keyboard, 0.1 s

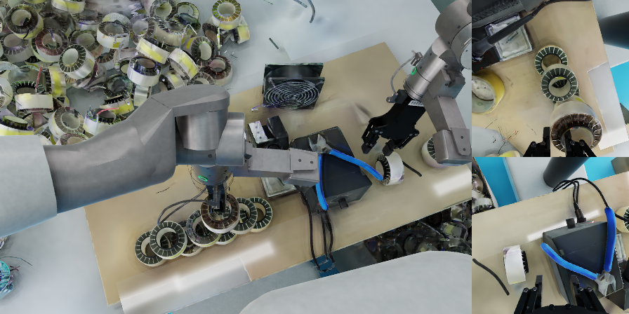R 266 711 302, -24 93 -29, -97 -25 -1, 36. L -26 679 199, 3 100 0, -1 0 -100, 17. Camera 832, 0 93 37, 100 0 0

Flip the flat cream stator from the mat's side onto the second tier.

R> d13 f5 w4 q2 l4 L> a1 x17
